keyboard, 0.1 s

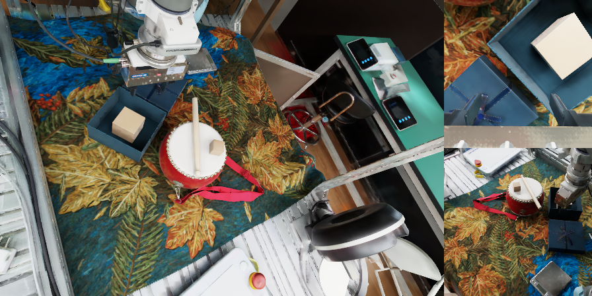R 26 562 421, 0 100 0, -88 0 -47, 78. Camera 668, 36 83 43, 92 -40 0

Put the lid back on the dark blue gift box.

> d3 f2 w9 e5
